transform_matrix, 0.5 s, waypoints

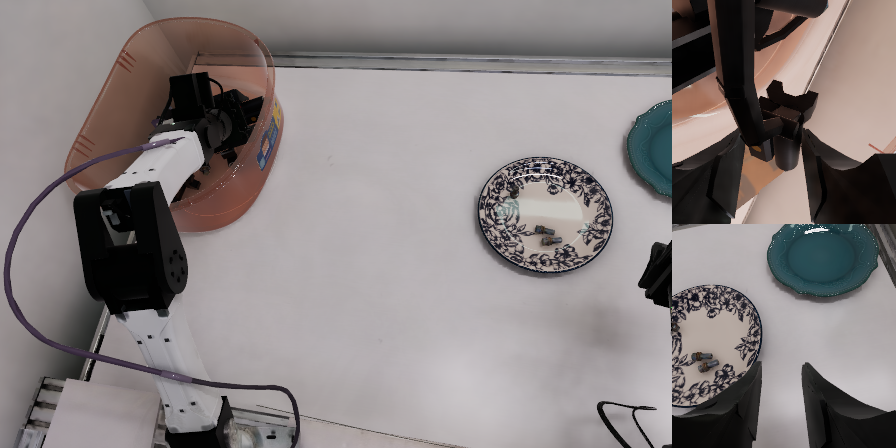R 282 -307 165, 92 -21 -32, -25 -97 -9, 30. L 586 353 86, 66 13 -74, 70 26 67, 43. Camera 2 3 876, 40 18 -90, 7 -98 -16
right matrix: 0.293 -0.245 0.924 0.282 -0.160 -0.965 -0.205 -0.307 0.942 -0.088 -0.323 0.165; gripper: 0.030
left matrix: -0.274 0.695 0.664 0.586 0.958 0.256 0.127 0.353 -0.082 0.672 -0.736 0.086; gripper: 0.043

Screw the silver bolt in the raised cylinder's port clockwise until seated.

right matrix: 0.278 -0.289 0.916 0.280 -0.099 -0.957 -0.271 -0.325 0.955 -0.015 -0.295 0.163
left matrix: -0.343 0.641 0.687 0.597 0.938 0.269 0.218 0.377 -0.045 0.719 -0.694 0.085; gripper: 0.000
